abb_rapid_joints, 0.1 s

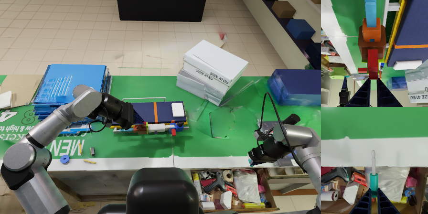R joints -25 -116 27 -91 -124 79 -93, 280 -482 70, 4 13 -99, -3 -99 -13, 10. L joints -102 67 -69 -82 -48 -69 138, 441 37 193, 6 -63 -78, 100 6 3, 11. Camera -5 -1 922, 59 -6 -81, -4 -100 4
T_ROB_R: MoveAbsJ [-24.6,-116.2,27.1,-90.7,-123.7,79.0,-93.4], vmax, fine, tool0;
T_ROB_R: g_MoveTo 10.3;
T_ROB_L: MoveAbsJ [-101.6,67.2,-69.1,-81.5,-47.5,-69.5,137.6], vmax, fine, tool0;
T_ROB_L: g_MoveTo 11.1;

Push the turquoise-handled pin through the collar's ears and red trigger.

T_ROB_R: MoveAbsJ [-27.2,-122.5,29.2,-101.5,-131.7,74.8,-89.3], vmax, fine, tool0;
T_ROB_R: g_MoveTo 0.0;
T_ROB_L: g_MoveTo 0.0;
